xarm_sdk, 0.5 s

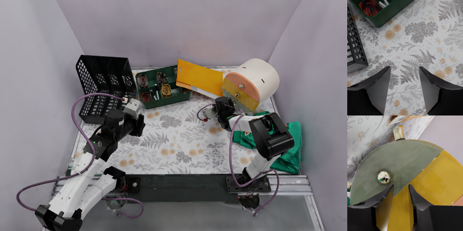R 422 -265 92, 82 -21 -53, 57 43 71, 23. L 231 194 211, 78 -38 -49, -44 -90 0, 45. Camera -185 24 955, 52 2 -86, 0 -100 -2
right.set_servo_cartesian([421.9, -265.1, 92.0, 127.0, 27.9, 95.2])
right.set_gripper_position(222)
left.set_servo_cartesian([230.8, 193.6, 211.3, 179.8, -60.4, -25.9])
left.set_gripper_position(427)

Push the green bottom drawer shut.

right.set_servo_cartesian([371.3, -221.0, 151.5, 127.2, 26.9, 98.4])
right.set_gripper_position(476)
left.set_servo_cartesian([230.6, 193.4, 211.2, 179.7, -60.4, -25.9])
left.set_gripper_position(434)
